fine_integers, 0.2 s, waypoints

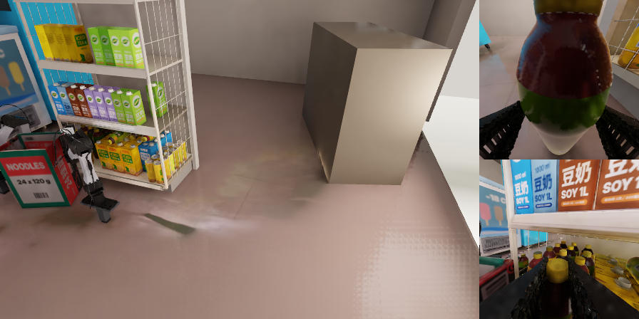R 254 -105 296, 85 47 23, 47 -88 3, 30. L 466 301 18, 94 -25 -23, -25 -97 0, 94. Camera -907 -1571 1074, 80 27 -53, 32 -95 0
25362,-10537,29598,-16945,-4594,-21464,2987,46628,30096,1823,23266,-2966,18378,9357

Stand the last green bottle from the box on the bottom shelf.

28659,-10981,27374,-17479,-3960,-21926,2468,46615,30058,1805,23253,-2987,18361,9400
